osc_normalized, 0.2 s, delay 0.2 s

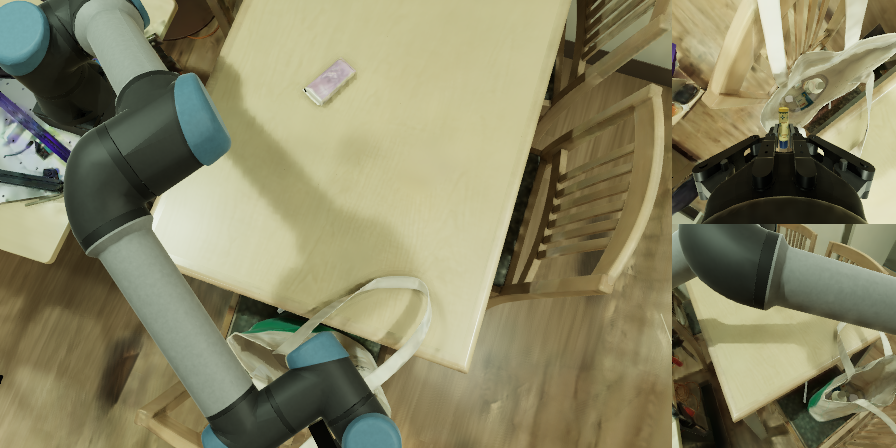R 764 -426 127, 0 0 -100, -72 69 0, 15. Camera 681 -322 1119, -7 21 -97, 95 31 0

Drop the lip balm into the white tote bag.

[-0.002, -0.002, -0.071, 0.000, 0.000, 0.000, 1.00]
